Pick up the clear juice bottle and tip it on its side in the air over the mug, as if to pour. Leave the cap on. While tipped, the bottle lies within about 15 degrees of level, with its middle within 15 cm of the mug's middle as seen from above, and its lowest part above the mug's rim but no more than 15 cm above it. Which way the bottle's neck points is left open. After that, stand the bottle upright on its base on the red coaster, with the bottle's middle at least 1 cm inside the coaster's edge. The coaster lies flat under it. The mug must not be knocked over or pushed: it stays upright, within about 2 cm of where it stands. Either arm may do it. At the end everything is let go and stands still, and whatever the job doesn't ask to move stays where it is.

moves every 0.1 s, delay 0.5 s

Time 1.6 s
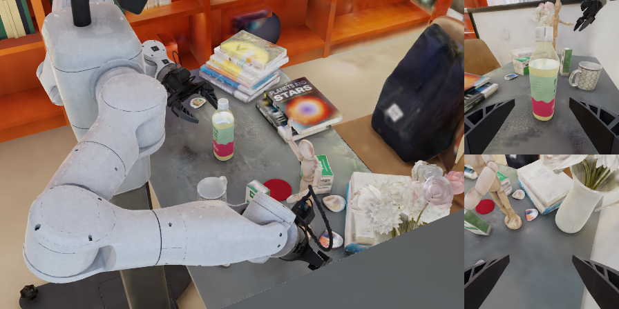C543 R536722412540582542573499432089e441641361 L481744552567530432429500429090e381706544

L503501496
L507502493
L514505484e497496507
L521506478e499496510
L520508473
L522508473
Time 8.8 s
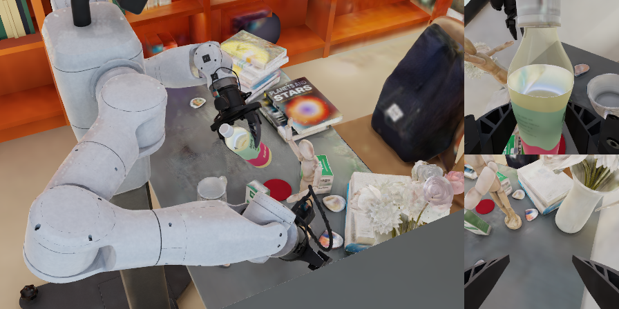C543 R536722412540582542573499432089e441641361 L509726494529546416412547495058e412710555

L526487517492486509490e503494511
L531488519497486505490
L538495504498486501490
L542504489498486500490
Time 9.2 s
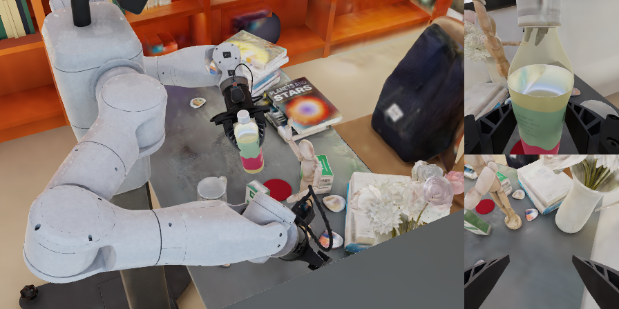C543 R536722412540582542573499432089e441641361 L512725497523535409403511480058e418708558

L526525485498489500490
L511539490499492500490
L501544495499495502490
L498535495498498501490
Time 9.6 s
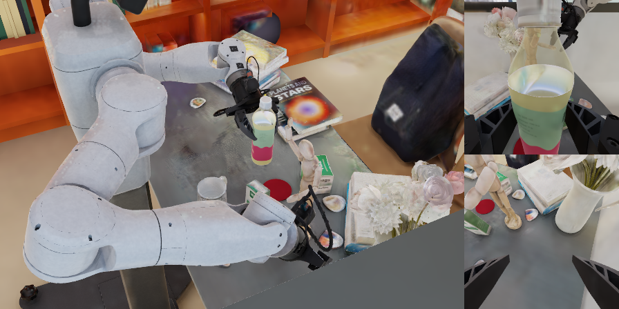C543 R536722412540582542573499432089e441641361 L525722503540531414409501458058e420708558

L499522497
L498515497
L499505498
L499501498
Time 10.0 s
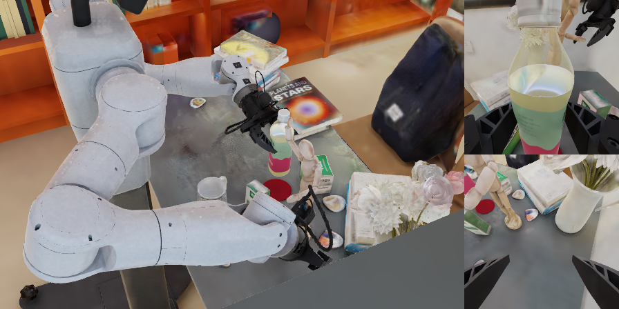C543 R536722412540582542573499432089e441641361 L533735499551531420416501447058e421710552

L499499498
L499499498
L499499498
hold
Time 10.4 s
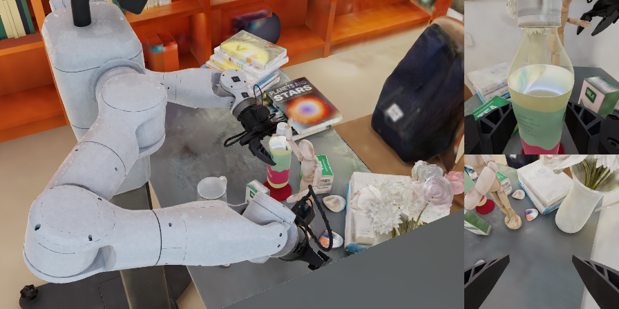C543 R536722412540582542573499432089e441641361 L533741499552530420416500446058e420711550

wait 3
L500503500
L500507500
L500512500
L501514500
L501512501
L501510501
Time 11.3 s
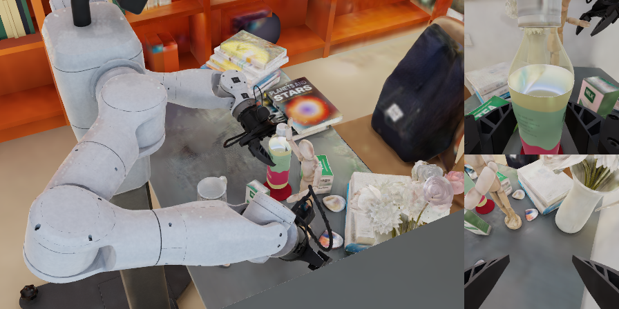C543 R536722412540582542573499432089e441641361 L533741499551530420416500446058e420711550

L501506501
L501504501
L502502501
hold
